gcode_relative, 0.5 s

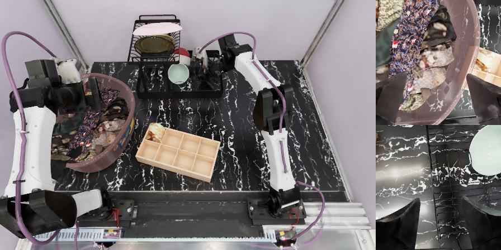R 495 -43 138, 7 82 -56, 100 -7 2, 61. L 295 331 259, 66 -11 -74, 1 -99 15, 87. Camera -138 0 855, 51 1 -86, -1 -100 -1

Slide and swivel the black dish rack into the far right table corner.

T1 G91 G1 X-0.1 Y0.3 Z-1.6 A0.1 B0.0 C0.1 S62.5
